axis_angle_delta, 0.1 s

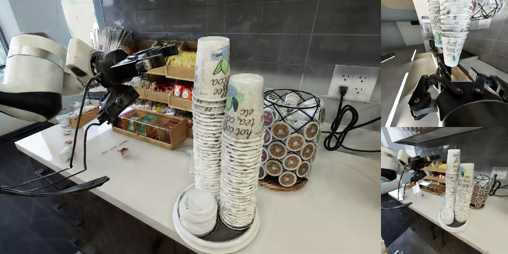R 535 -237 420, 37 -91 22, 92 39 6, 88. Camera 187 -541 495, 70 53 -48, 58 -81 -4

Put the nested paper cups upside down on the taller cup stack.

position: 0.3 0.0 0.1; rotation: 0.54 -0.83 0.15 0.3; gripper: 8.8
